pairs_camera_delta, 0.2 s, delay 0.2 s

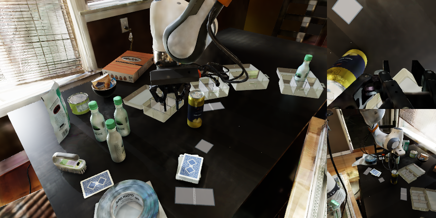R 27 -7 722, 7 80 59, -99 11 -3, 39. Camera 546, -3 -80 -60

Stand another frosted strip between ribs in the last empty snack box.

position x=+24 y=+25 z=-47 rotation rx=-0.2 ry=-13.5 rz=-8.0 grip=+5
